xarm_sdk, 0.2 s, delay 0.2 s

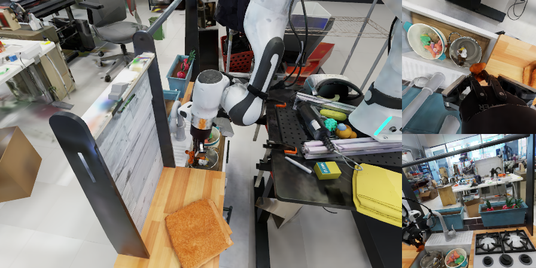R 598 122 165, 12 -1 -99, -34 94 -5, 33. Camera 477 712 826, 13 -72 -68, -98 -18 1
arm.set_servo_cartesian([597.6, 121.7, 164.6, -176.9, 6.4, -160.0])
arm.set_gripper_position(316)

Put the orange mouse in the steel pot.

arm.set_servo_cartesian([574.5, 80.1, 108.0, -179.0, 2.8, -163.7])
arm.set_gripper_position(0)
